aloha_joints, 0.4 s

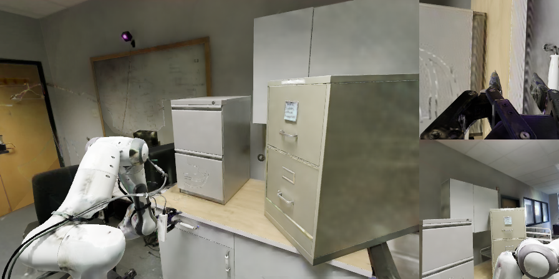R joints 28 43 5 -126 -132 107 75, 596 188 23, 94 -24 -23, -24 -2 -97, 44. Camera -180 -548 744, 81 53 -24, 54 -84 -4
[0.485, 0.756, 0.087, -2.206, -2.296, 1.874, 1.307, 0.51]

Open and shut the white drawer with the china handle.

[0.455, 0.886, 0.102, -2.092, -2.273, 1.998, 1.245, 0.50]
